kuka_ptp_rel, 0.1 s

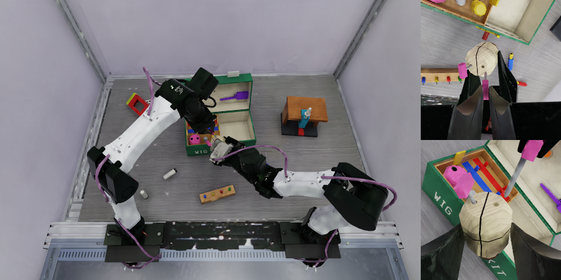R joints 55 84 31 42 14 -31, 284 -3 152, 74 64 -19, 63 -56 54, 51. L joints -40 101 110 -76 -4 -73, 287 35 247, 33 -18 -93, 49 -81 33, 6. Camera -159 17 955, 50 2 -87, 0 -100 -2

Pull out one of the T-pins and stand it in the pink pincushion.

R: PTP_REL {A1 -0.04, A2 -0.05, A3 -0.04, A4 0.03, A5 -0.05, A6 -0.01}
R: GRIP(10.6)
L: PTP_REL {A1 0.09, A2 0.57, A3 0.61, A4 -0.30, A5 -0.40, A6 0.64}
L: GRIP(0.0)
